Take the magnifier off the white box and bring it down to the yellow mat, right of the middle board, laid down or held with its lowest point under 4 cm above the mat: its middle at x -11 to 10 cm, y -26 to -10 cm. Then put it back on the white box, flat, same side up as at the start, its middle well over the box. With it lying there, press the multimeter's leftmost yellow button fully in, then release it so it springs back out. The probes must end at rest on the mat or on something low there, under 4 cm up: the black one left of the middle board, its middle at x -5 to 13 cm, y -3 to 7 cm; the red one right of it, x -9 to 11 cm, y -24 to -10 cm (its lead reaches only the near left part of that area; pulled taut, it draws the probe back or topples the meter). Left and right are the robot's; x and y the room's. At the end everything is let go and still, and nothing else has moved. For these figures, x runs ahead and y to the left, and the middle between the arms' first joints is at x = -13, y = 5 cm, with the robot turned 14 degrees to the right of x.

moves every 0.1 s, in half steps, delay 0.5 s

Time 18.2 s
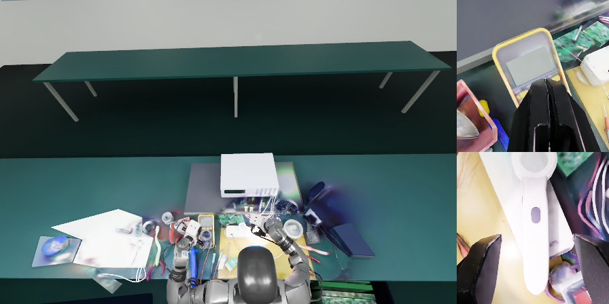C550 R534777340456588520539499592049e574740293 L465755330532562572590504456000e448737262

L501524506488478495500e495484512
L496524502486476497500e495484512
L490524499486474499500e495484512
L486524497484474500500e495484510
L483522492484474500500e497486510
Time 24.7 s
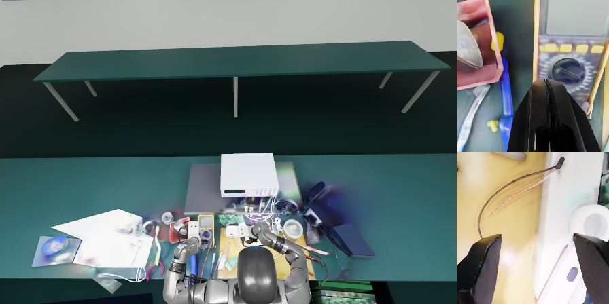C550 R517777329460591508487486598049e570738298 L460767326498581559600501502000e446732264

R457518467511456487500
R457520467511456487493
R457522469511456487495
R459524469512456485492
R463522472509460487494
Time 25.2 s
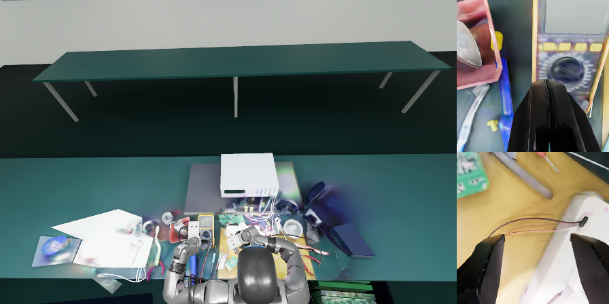C550 R506778321465594502453481586044e563735301 L460767326498581559600501501000e446732264

R476518481507472491500
R481516488507478493495
R479512488507480493495
R477510487507480495500
R483510490505482494500
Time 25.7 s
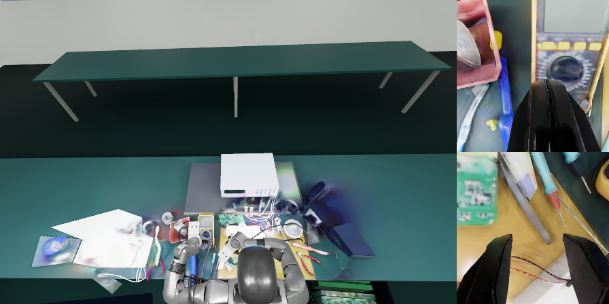C550 R495781313473596499426480564033e553734302 L460767325499581558600501501000e446732264

R490508495504488496500
R488506495504490496500
R490506497504492496500
R488506495502490496500
R490506497502490498500
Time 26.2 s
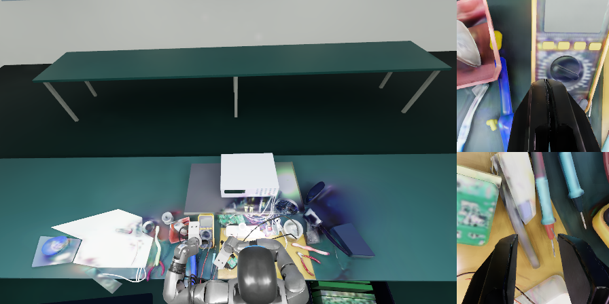C550 R489784309478598499415481549027e546733302 L460767325499581558600501501000e446732264

R490506495502490498500
R492504497502494498500
R496502500
hold
hold
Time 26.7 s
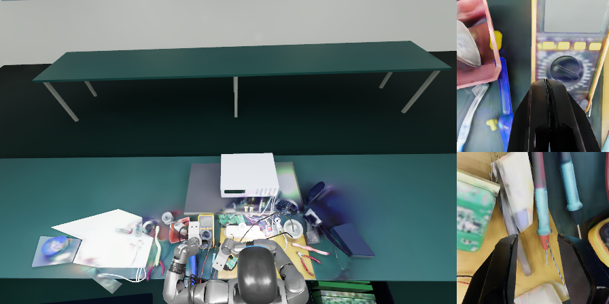C550 R487785307481598499410483541027e543732301 L460767325499581558600501501000e446732264

hold
R492520503502496500500
R488538503500490500500
R488536501500490500500
R494536501500492500500
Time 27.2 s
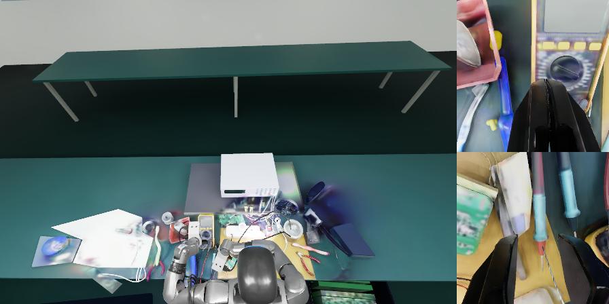C550 R486786307481598499409483538027e541732300 L460767325499581558600501501000e446732264

R494532501
R492532499500494500500
R496528500
R498524500
R500518500498498498500
R500516498
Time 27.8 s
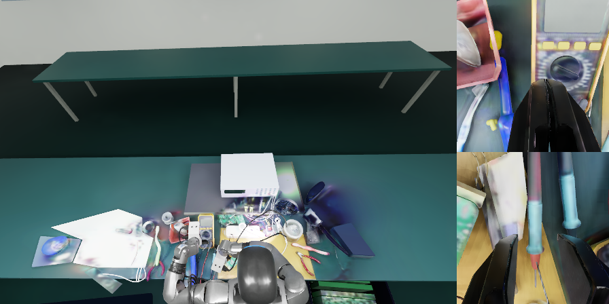C550 R484791307481598499407482532027e538733298 L460767325499581558600501501000e446732264

R500518496
R498518498
R498518496
R502512498
R504508498
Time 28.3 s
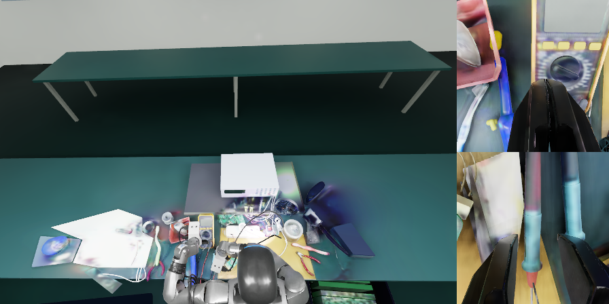C550 R482796307481598499406482530027e534733295 L460767325499581558600501501000e446732264

R504506498
R502506498
R504506498
R504506498
R502506498
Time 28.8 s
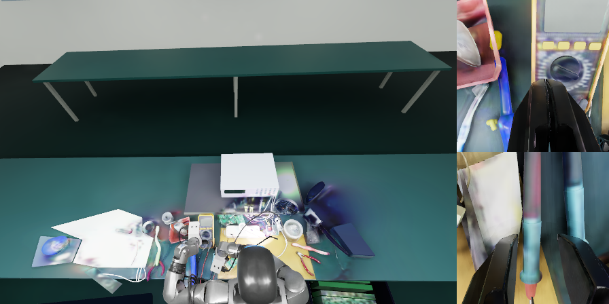C550 R482798307481598498406482530027e532733293 L460767325499581558600501501000e446732264

R502506498
R502504498
R502504498
R504504498
R504504498
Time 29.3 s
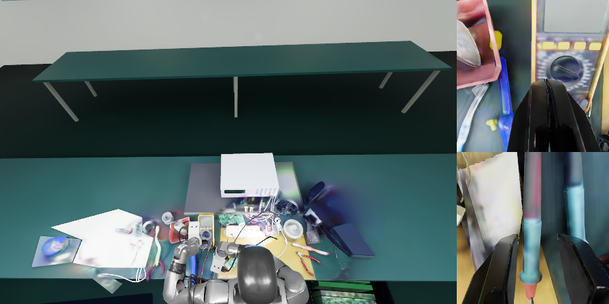C550 R481798307481598498406482529027e532733293 L460767325499581558600501501000e446732264

R502504498
R502504498
R504504498
R504504498
R504504498
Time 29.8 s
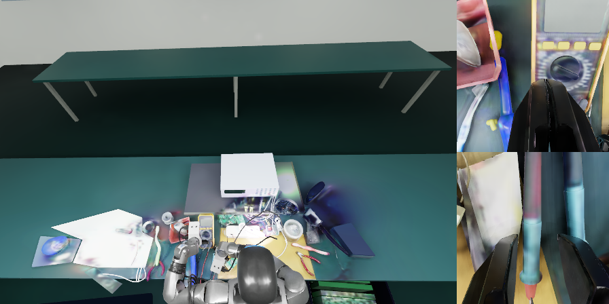C550 R481798307481598498406482529027e532733293 L460767325499581558600501501000e446732264

R504504498
R502504498
R502504498
R504504498
R504504498
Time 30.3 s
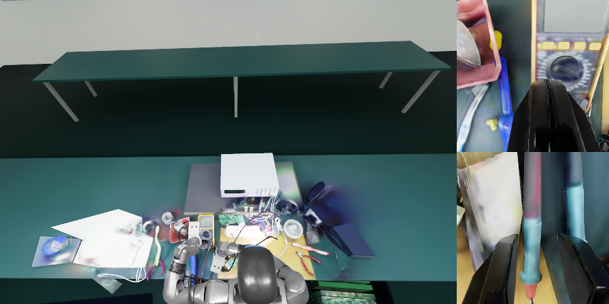C550 R481798307481598499406482529027e532733293 L460767325499581558600501501000e446732264

R504504498
R504504498
R502504498
R502504498500500500473
R504504498500500500473
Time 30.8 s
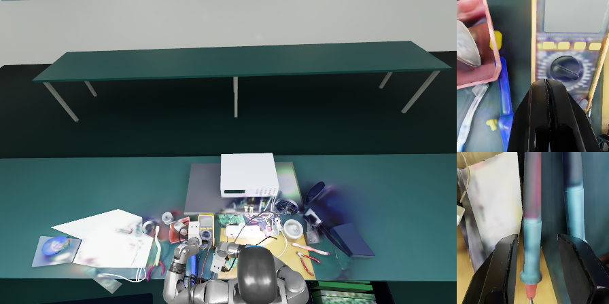C550 R481798307481598499406482529027e532733293 L460767325499581558600501501000e446732264

R500504498500500502486
R502502498500500500489
R502502498500500498489
R502502498500500498489
R502488482
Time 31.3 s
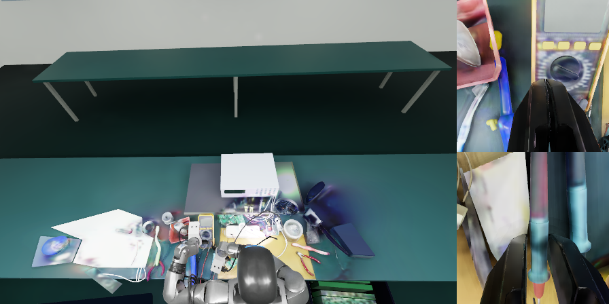C550 R482798307481598498406482529013e532733293 L460767325499581558600501501000e446732264

R502474466498500498490
R500444462493500489490
R499422472490500483490
R498434484489500487490
R528458485491506493490
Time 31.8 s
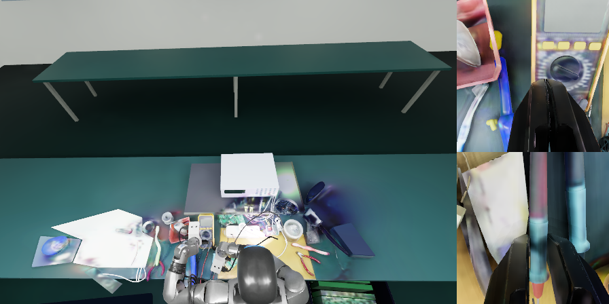C550 R482798307481598499406482530012e532733294 L460767325499581558600501501000e446732264

R557478490494510497490
R573478492496512498490
R568482487498508502490
R568484487500508504490
R571488492502510504490e576492518
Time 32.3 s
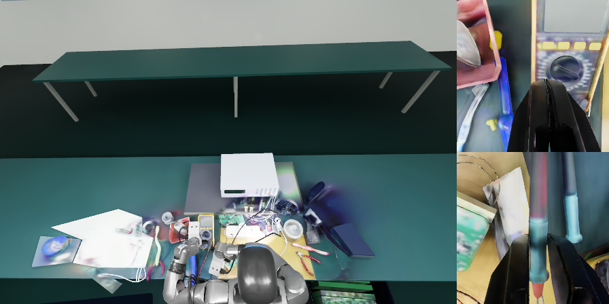C550 R484789303490599496405492530012e536732297 L460767325499581558600501501000e446732264

R545488493502504504490e549484515
R545490489500504504490
R555492490498508504490
R575492498500512504490
R547492495502506504490
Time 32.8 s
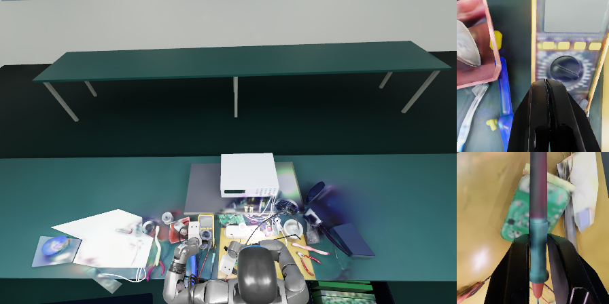C550 R502788302493600494409496541012e551734302 L460767325499581558600501501000e446732264

R545490497504506504490 L505506492500502500514
R553492498502508504490 L510512483500504502508
R576494500502512502490 L514514479500504502505
R546492499502506504490 L509506487
R542490499503504506490 L514512479502504500508
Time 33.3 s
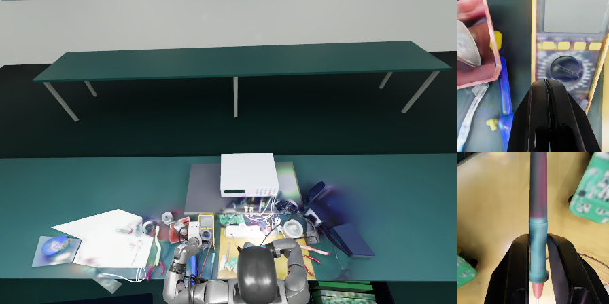C550 R517787301493600493412497547012e566732303 L460767325499581558600501501000e446732264

R552490502503506506490 L521520470502506500508
R576492502504510504490 L528526461502508500505
R544490501501504506490 L521514476504506502500
R542492499502504504490 L521516474504506502508
R550494499502506504490 L526522467504508502508
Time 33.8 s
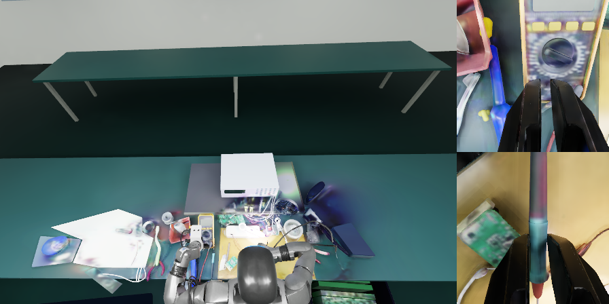C550 R530788300493600494416497554012e579730298 L463770321500582557600501498008e447734261

R576494500502512502490 L533530455502510500505
R546492499502506504490 L523518472504508502500
R542502499499504506490 L525520473504508502505
R540512498499504506490 L530524467502508500505
R556518500500506502490 L532528461502508500500
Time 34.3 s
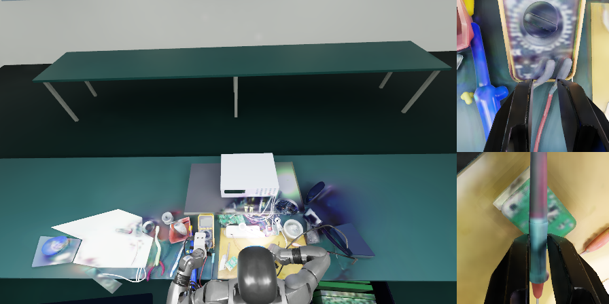C550 R544787300492600496420496560012e591724292 L468776313503583556600501494019e449738254

R534512502 L523516476504506500500
R522518500 L520512482504506500500
R514522500 L518510486
R514526500 L520512484500504498500
R512522501 L518510486
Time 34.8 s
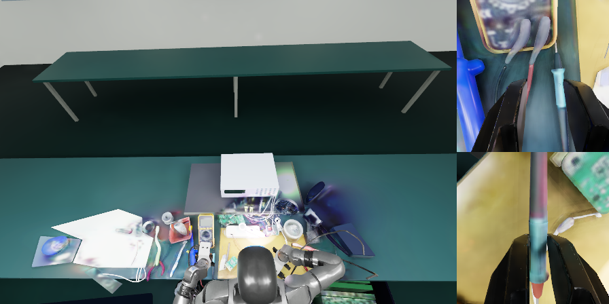C550 R558789300490599496424495565012e598717284 L473782304505583556599501489026e454741245

R510518503 L515508488500504498500e495486489
R508510501 L513506491e493486493
R506510501 L511502495
R504510500 L508502497
R504512502 L504502496
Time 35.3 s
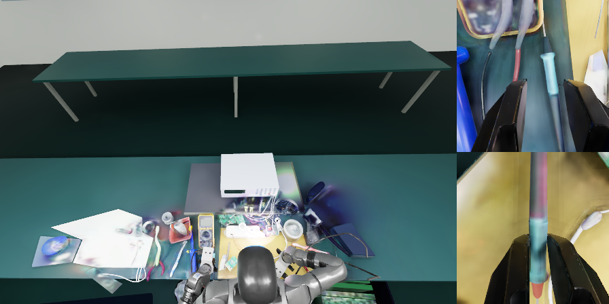C550 R562794299489599496424494565012e599718282 L476785300506582556599502486026e456741240

R504512502 L504502496
R504508500 L504500496
R504502500
Le492490501
Le492492501
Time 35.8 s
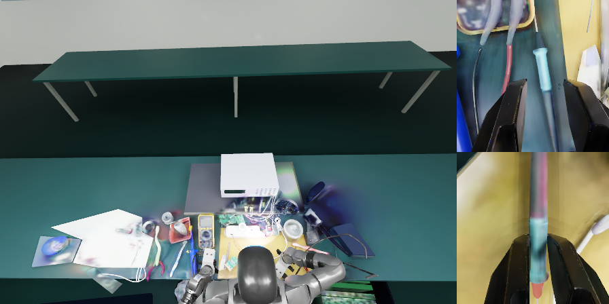C550 R562797299489599496424494565012e598719282 L477786299508582557599502484026e455739239

hold
hold
hold
hold
hold
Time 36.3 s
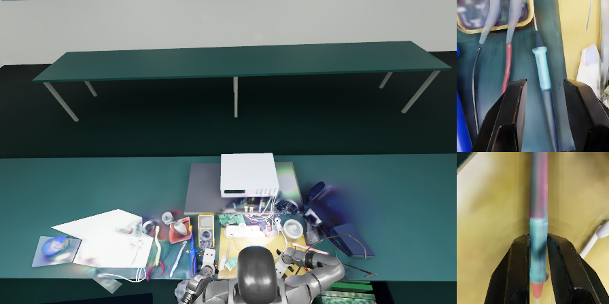C550 R562798299489599496424494565012e598720283 L477786299507582557599503484026e455739239

hold
R500500502500502500521 L500514502498494500500
R500500502500502500521 L500528504498488500500
R504478500500502500517 L499548506496480500500
R506458503 L499558508496474504500
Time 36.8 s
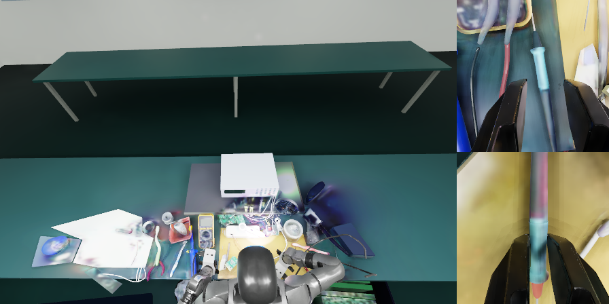C550 R563798299489599496424494565012e598720283 L478786299508582557599502484026e455738239

R508438503500500500512 L499554506496480504500
R504436502500500502511 L500542502496488504500
R504442498498500502506 L496530500498494504500
R500452498 L500522502
R498468498 L500514502
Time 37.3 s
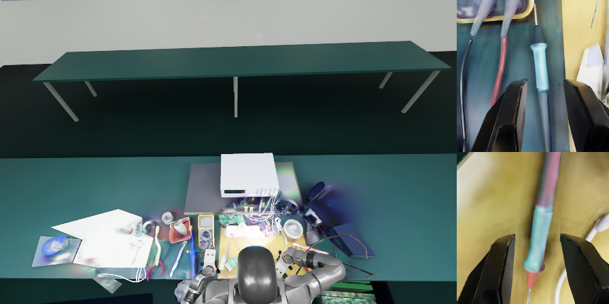C550 R564796300490599497425494565031e599719282 L479791300504583556600500492026e457742240

R500474500498498502508 L502510504
R500478500500498502508 L502510504
R502478502500500502505 L502508504
R500482500 L502506502
R500484502 L504506502
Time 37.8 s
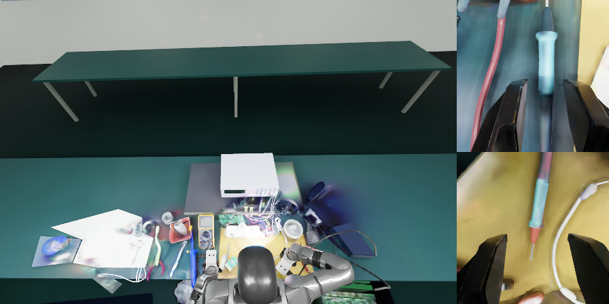C550 R566784301490600497425494566042e601709279 L478798300498585553600502501026e461746241

R500486500 L504506502
R502486500 L502506502
R502486502 L502504504
R500488502 L502502504
R498494502
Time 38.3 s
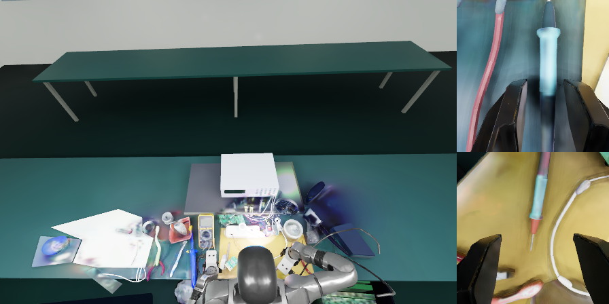C550 R567780301490599497425494565050e601706277 L478800300498585553600502501026e462747241

hold
hold
hold
hold
hold
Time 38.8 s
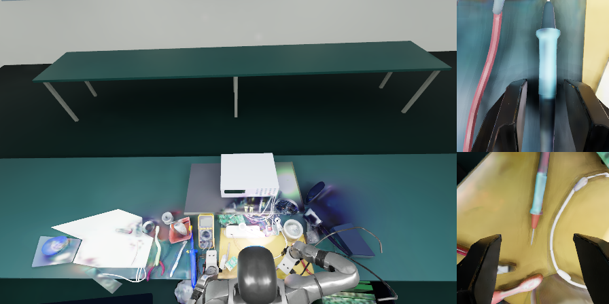C550 R567777301490599497425494565050e602704276 L478801300498584554600502501026e462747241

hold
hold
hold
L500502498498500500474
L500502498498500500474
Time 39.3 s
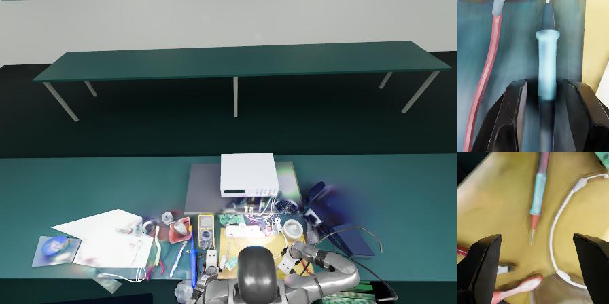C550 R567777301489599497425494565050e602704276 L478801301498584554600502501026e462747241

L496502498498498502486
L494502497498498502490
L494502497498498502490
L496502496498498502490
L502488482498500500490
L509474469
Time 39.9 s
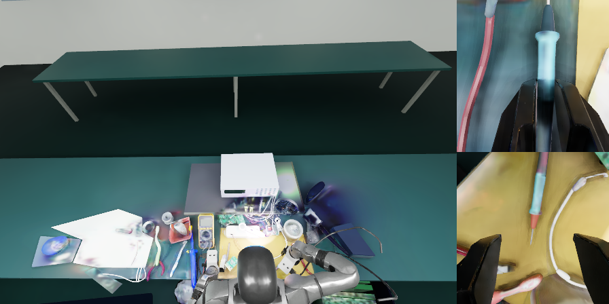C550 R567777301489599497425494566050e602704276 L480801301499584555600501500011e462747241

L515444471502502484490
L519418490507502471490
L544424507507510471490
L573442514507518477490
L577464510504520484490
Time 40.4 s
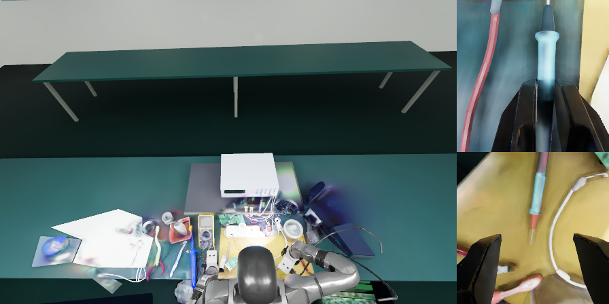C550 R567777301489599497425494566050e602704276 L479801299498585553600502502011e462747240

L582482503499522488490e500522534
L586492501499524492490e507530543
L596498502499528494490
L569500497498520496490
L567502493496520498490
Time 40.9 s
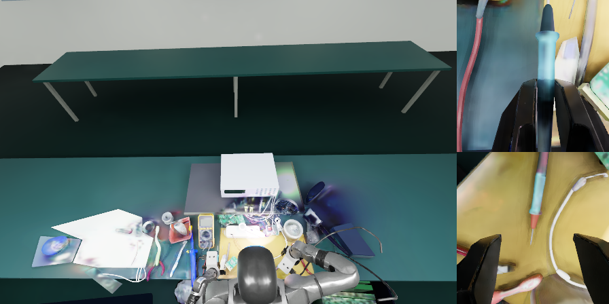C550 R567777301489599497425494566050e602704276 L486789297512583554599488497011e460744238

L573502496498522500490
L592500502498528496490
L565502495498520498490
L559514492496518498490
L557520496498516498490
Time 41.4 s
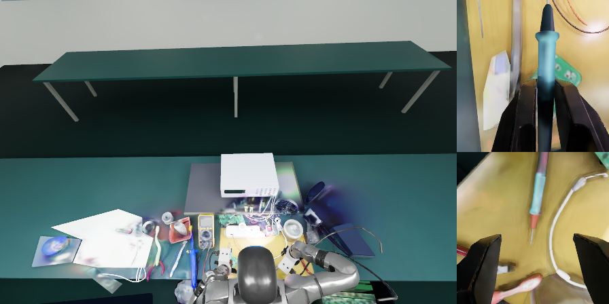C550 R567777301489599497425494566050e602704276 L501788299522583552597486482011e463750247

L560522502500516498490
L542514499500512498490
L528518499502506498490
L522518500
L520518504
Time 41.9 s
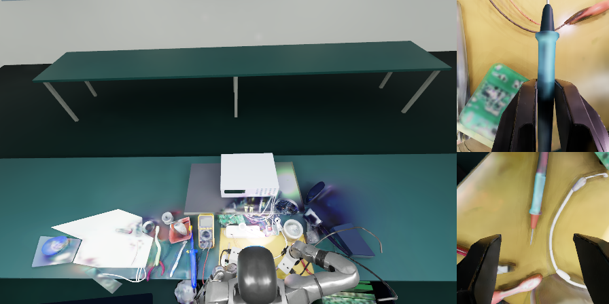C550 R567777301489599497425494566050e602704276 L514789299529583547594485469011e470756254

L518516502503500494490
L518512502503500494490
L514506503503500494490
L512504503
L512502503503500494490
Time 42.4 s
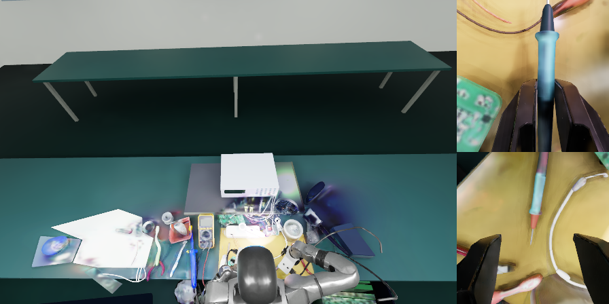C550 R567777301489599497425494566050e602704276 L520795299530584545592487463011e473758256

L512504503
L510506503
L510502503503502494490
L510496503503502494490
L508496501
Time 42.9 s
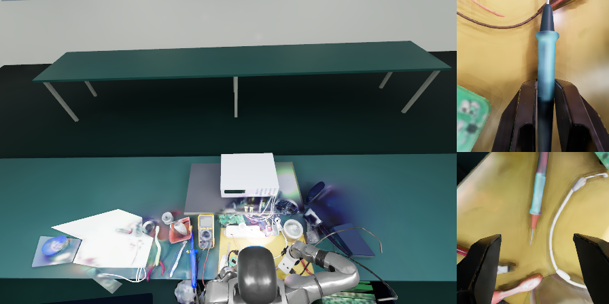C550 R567777301489599497425494566050e602704276 L521799298530584545592487464011e473758256

L508496501
L508496501
L508496501
L506496503
L504496500
